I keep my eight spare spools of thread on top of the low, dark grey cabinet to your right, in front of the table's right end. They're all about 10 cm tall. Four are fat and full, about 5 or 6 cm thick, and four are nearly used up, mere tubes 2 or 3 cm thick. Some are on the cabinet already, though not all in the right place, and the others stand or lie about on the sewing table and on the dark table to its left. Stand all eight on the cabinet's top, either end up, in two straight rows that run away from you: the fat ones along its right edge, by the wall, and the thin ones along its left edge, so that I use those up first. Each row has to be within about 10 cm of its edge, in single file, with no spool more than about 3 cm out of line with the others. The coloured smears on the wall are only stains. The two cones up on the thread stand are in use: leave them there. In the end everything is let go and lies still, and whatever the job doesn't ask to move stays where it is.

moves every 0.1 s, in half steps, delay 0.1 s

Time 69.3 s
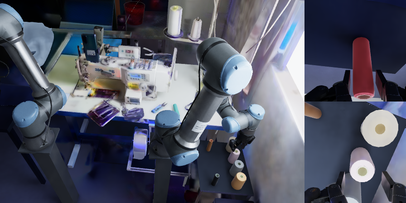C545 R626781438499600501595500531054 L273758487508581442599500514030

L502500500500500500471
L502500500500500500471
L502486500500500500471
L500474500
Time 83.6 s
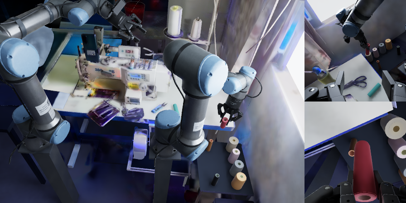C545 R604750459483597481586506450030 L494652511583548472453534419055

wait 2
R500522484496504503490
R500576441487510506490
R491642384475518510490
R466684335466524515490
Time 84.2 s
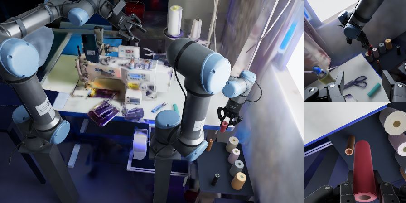C545 R604762450479595476583505445030 L494652511583548472453534419055

R435682315464526517490
R419646330468522517490
R433590382479514511490
R466540444491506505490
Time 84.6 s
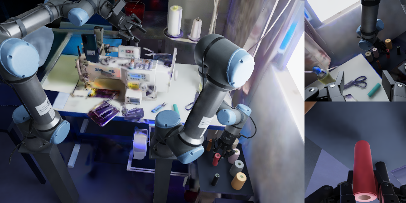C545 R592790420465586461575500434030 L494652511583548472453534419055

R490510487
hold
hold
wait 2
R500500500500500500516
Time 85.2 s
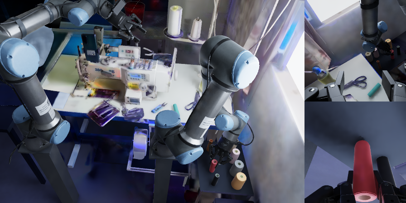C545 R590791419465585461574500433030 L494652511583548472453534419055

R500500500500500500516
R500498500500500500516
R500498500500500500508
hold
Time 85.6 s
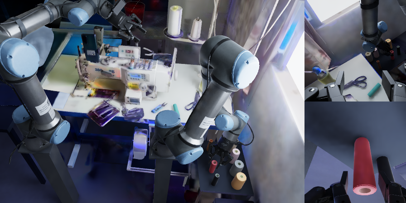C545 R590791419465585461574500433045 L494652511583548472453534419055

hold
R500488500
R500476500
R502466500
R502466500
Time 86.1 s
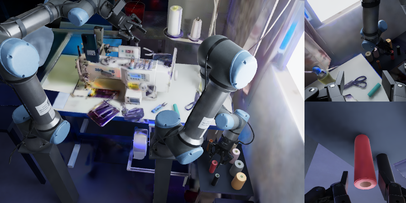C545 R590788418465585461574500433045 L494652511583548472453534419055

R502466502
R502466502
R502470502
R502472502
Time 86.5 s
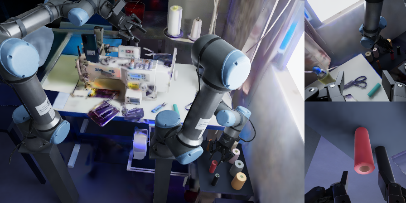C545 R590781418465585461574500433045 L494652511583548472453534419055

R502476500
R502484502
R502494502
hold
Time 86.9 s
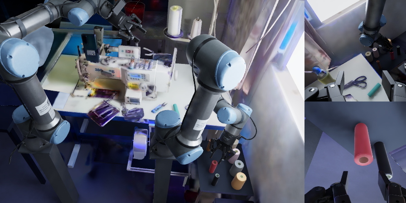C545 R590779418465585461574500433045 L494652511583548472453534419055

hold
R503498504
R503496510504492501500
R503492520509482505500
R505488532513468506500
R502486540515460508500
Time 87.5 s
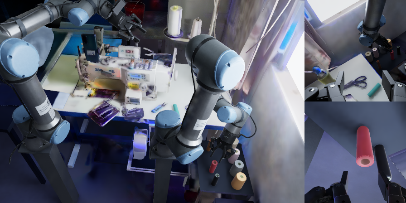C545 R591777423468586461582506443045 L494652511583548472453534419055

R501484550518450510500
R500482557522444511500
R497478565524436513500
R494476568524430515500
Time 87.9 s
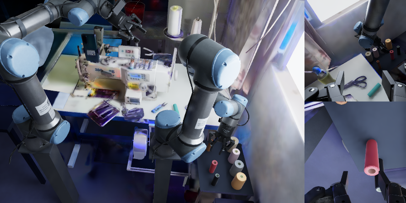C545 R591773434475590463596517478045 L494652511583548472453534419055

R490476574524424515500
R484474575525420517500
R479474578525416517500
R475474576525414517500
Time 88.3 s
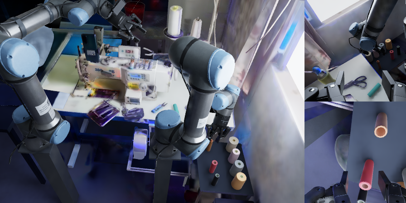C545 R589769446483593466594526524045 L494652511583548472453534419055

R470476575524414515500
R466476572522414515500
R461476568520414515500
R460478562518416514500
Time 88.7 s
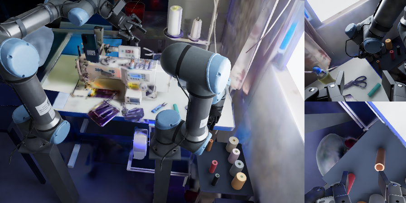C545 R584765460491596473563526573045 L494652511583548472453534419055

R460478556518422514500
R459482552516426512500
R460482546514432510500
R463486538511438508500
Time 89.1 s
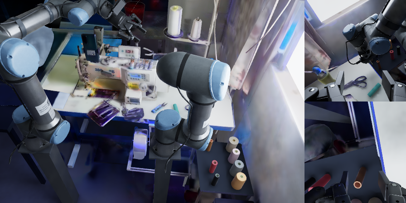C545 R577761470495598480520520596045 L494652511583548472453534419055

R468488529511448507500
R473492522509458507500
R478494517507470505500
R487496510503482504500
